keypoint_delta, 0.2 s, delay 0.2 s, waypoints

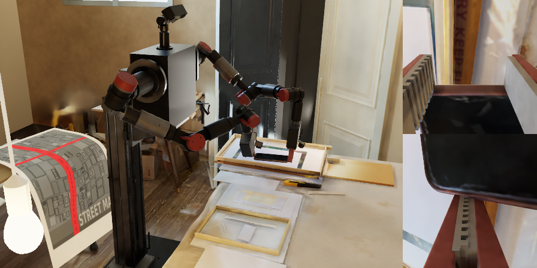R 234 768 1842, 24 85 48, -24 53 -81, 0. L 397 766 1794, -5 100 1, -28 0 -96, 39. Base. Head 0 58. Camera 853, 0 34 94, 100 0 0

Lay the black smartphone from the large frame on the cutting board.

R500500500506500497506500497 L501501499492499498495499507 B500487500
